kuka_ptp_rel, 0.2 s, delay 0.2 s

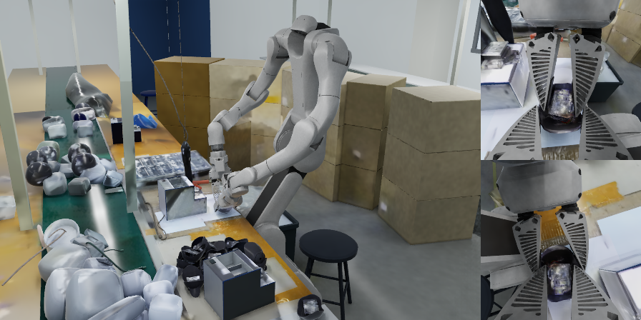R joints -83 -40 -40 -105 -16 -45 56, 320 -106 45, 0 36 -93, 97 -24 -9, 45. L joints 67 23 58 -60 0 -6 -46, 320 -96 27, -8 -74 -67, -100 5 6, 80. Camera 873 1625 916, -32 -88 -34, -94 34 0

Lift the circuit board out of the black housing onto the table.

R: PTP_REL {A1 0.33, A2 0.26, A3 0.06, A4 0.34, A5 0.14, A6 -0.42, A7 0.37}
R: GRIP(40.2)
L: GRIP(73.9)
